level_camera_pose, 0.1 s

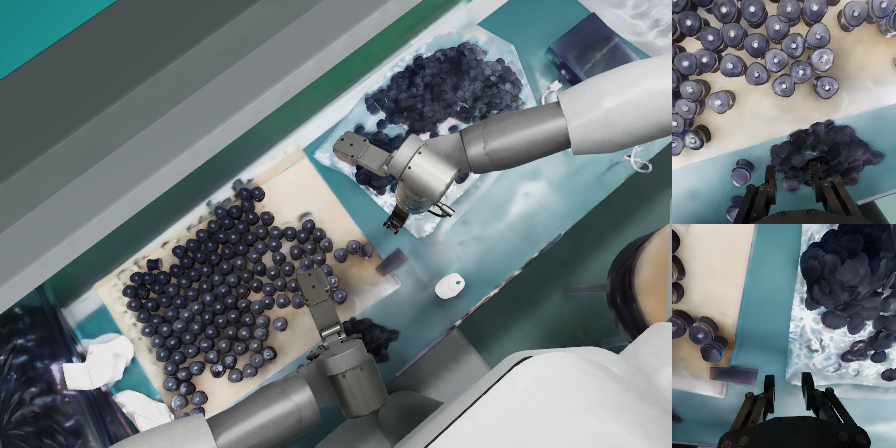R 110 997 239, 0 100 0, 59 0 81, 26. L -3 998 27, -8 98 19, 93 1 37, 32. Camera 1054, 0 98 22, 100 0 0
R528749310500600500559500581026 L499750257492598519593501537032

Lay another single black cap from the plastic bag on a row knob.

R532749314501600501554499584025 L501749264490598519590500543032
